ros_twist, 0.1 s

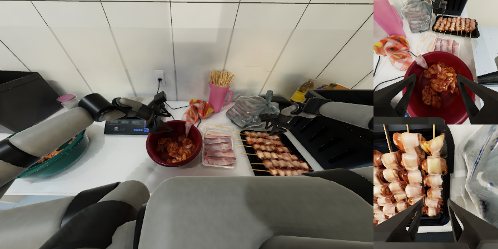R 475 -436 69, 0 11 -99, 99 -12 -1, 53. L 402 140 212, 14 -78 -61, -99 -17 -1, 89. Base. Camera 64 62 539, 70 -1 -71, 0 -100 1

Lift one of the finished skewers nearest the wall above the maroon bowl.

right_twist: {linear: {x: 0.001, y: 0.003, z: -0.026}, angular: {x: 0.00, y: -0.03, z: -0.01}}
right_gripper: {position: 0.054}
left_twist: {linear: {x: 0.000, y: 0.000, z: 0.000}, angular: {x: 0.00, y: 0.00, z: 0.00}}
left_gripper: {position: 0.089}
cmd_vel: {linear: {x: 0.000, y: 0.000}, angular: {z: 0.00}}
